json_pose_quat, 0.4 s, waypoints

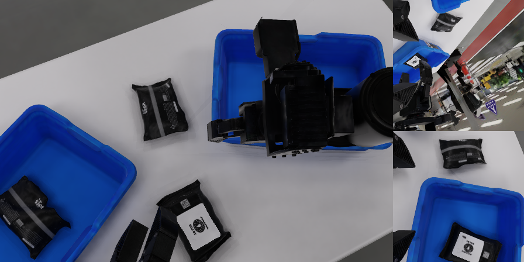R 472 -141 122, 34 0 -94, -33 -94 -12, 91. L 379 53 212, 75 -63 -22, -21 -54 81, 65. Camera 214 66 810, 39 -18 -90, -42 -91 0
{"right": {"position": [0.472, -0.141, 0.122], "rotation": [0.030, -0.970, 0.173, -0.170], "gripper": 0.091}, "left": {"position": [0.379, 0.053, 0.212], "rotation": [0.466, 0.774, 0.112, 0.414], "gripper": 0.065}}

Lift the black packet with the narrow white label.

{"right": {"position": [0.530, -0.252, 0.105], "rotation": [-0.057, -0.912, 0.374, -0.159]}, "left": {"position": [0.361, -0.031, 0.214], "rotation": [0.507, 0.741, 0.135, 0.418], "gripper": 0.064}}
